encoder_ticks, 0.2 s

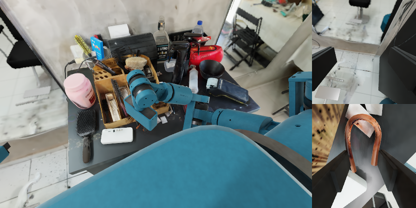R joints 141 -95 30 101 51 -124 -26, 356 -147 38, 0 -1 -100, -94 -34 1, 38. L joints -111 -38 165 -123 18 68 -87, 544 420 43, 77 -1 -64, -1 -100 1, 72. Torso joints 416. Base. Head -30 54. Camera 53 -31 649, 50 -31 -81, -50 -87 2
3658,963,2393,3194,2629,638,1747,38,782,1612,3930,648,2256,2822,1053,72,416,0,0,2048,1707,2660

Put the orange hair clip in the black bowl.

3662,975,2439,3268,2671,566,1778,31,782,1612,3930,648,2256,2822,1053,72,416,0,0,2049,1708,2659
